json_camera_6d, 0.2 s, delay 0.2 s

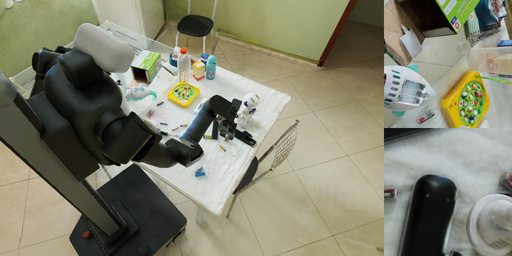R 190 50 1307, 12 38 92, 90 36 -26, 18. L -461 -308 1335, 74 14 65, 36 73 -57, 18. Camera 1090, 1 -60 -80
{"right": {"position": [0.190, 0.050, 1.307], "rotation": [0.429, -0.852, 0.301, 0.896, 0.358, -0.262], "gripper": 0.018}, "left": {"position": [-0.461, -0.308, 1.335], "rotation": [0.559, -0.665, -0.495, 0.365, 0.734, -0.573], "gripper": 0.018}}

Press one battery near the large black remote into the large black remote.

{"right": {"position": [0.188, 0.054, 1.313], "rotation": [0.429, -0.851, 0.302, 0.896, 0.360, -0.259], "gripper": 0.019}, "left": {"position": [-0.461, -0.308, 1.334], "rotation": [0.559, -0.665, -0.495, 0.365, 0.734, -0.573], "gripper": 0.018}}
